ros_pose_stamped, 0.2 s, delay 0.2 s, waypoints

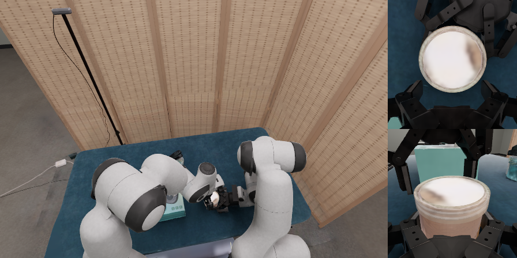R 323 -109 20, 10 96 -25, 99 -11 0, 75. L 311 -73 57, -1 0 -100, -95 -31 1, 85. Camera -123 10 1106, 68 -4 -73, -6 -100 -1
right_pose: {position: {x: 0.3229, y: -0.1086, z: 0.0205}, orientation: {x: -0.588, y: -0.528, z: -0.455, w: 0.409}}
right_gripper: {position: 0.0752}
left_pose: {position: {x: 0.3109, y: -0.0731, z: 0.0566}, orientation: {x: 0.809, y: -0.587, z: -0.001, w: 0.003}}
left_gripper: {position: 0.0848}

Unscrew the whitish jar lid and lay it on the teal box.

right_pose: {position: {x: 0.3228, y: -0.1086, z: 0.0175}, orientation: {x: -0.589, y: -0.530, z: -0.452, w: 0.409}}
right_gripper: {position: 0.0353}
left_pose: {position: {x: 0.3093, y: -0.0704, z: 0.0597}, orientation: {x: 0.813, y: -0.582, z: 0.000, w: -0.001}}
left_gripper: {position: 0.0850}
